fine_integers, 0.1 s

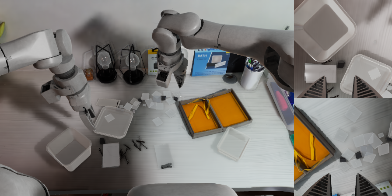R 634 -68 152, 32 -14 -94, 41 91 0, 44. L 463 230 141, 2 -15 -99, 99 12 0, 48. Camera -94 39 891, 66 0 -75, -1 -100 -1
63395,-6823,15226,5823,27337,-998,4367,46330,22990,14134,20090,22675,-1491,4761

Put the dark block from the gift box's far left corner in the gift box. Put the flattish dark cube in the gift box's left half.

64951,-7604,10952,6177,27264,-1067,4404,46394,22641,12971,17059,25001,-1218,4701
